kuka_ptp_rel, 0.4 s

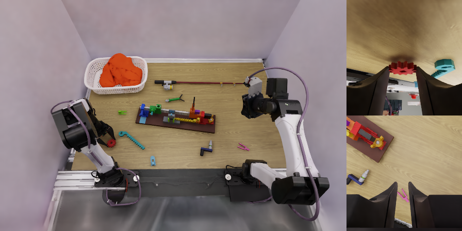R joints -3 60 63 -57 -17 -23, 248 -280 211, 58 27 -77, 42 -91 0, 18. L joints 27 102 57 -60 6 -24, 186 365 21, -20 -21 -96, 78 -62 -2, 45. Camera -183 49 938, 49 -1 -87, -1 -100 1

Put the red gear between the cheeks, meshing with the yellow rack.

R: GRIP(17.8)
L: PTP_REL {A1 -0.08, A2 -0.10, A3 -0.01, A4 0.07, A5 0.02, A6 -0.09}
L: GRIP(0.0)
